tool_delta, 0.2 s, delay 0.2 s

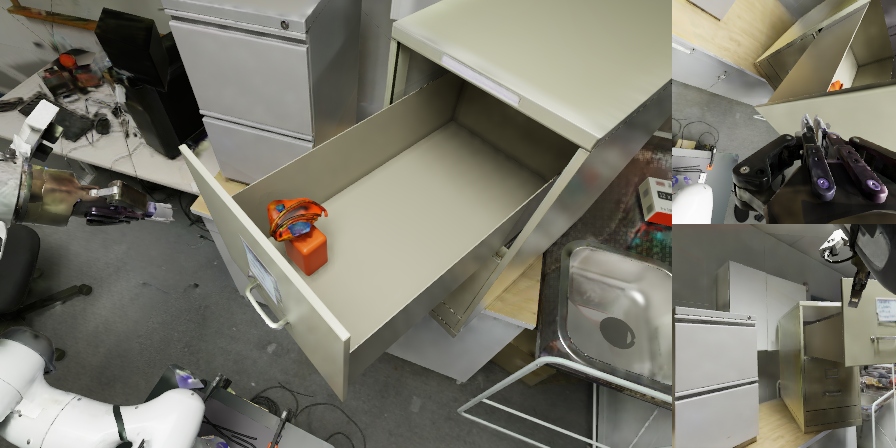R -266 463 353, 69 66 30, 71 -68 -16, 0. Camera 1105, 0 81 58, 100 1 0

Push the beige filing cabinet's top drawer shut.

R468529543489499511500
